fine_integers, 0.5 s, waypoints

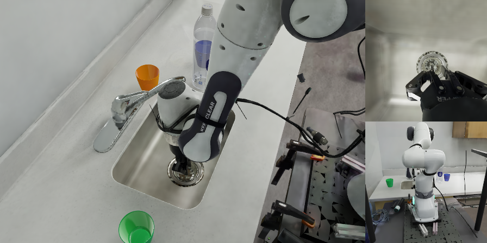R 501 9 -118, -13 0 -99, -6 100 1, 31. Camera 319 475 733, 24 -58 -77, -92 -39 0
50068,926,-11762,975,-30100,-139,3060

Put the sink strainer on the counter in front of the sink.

50637,-265,-16600,1450,-30280,68,3000
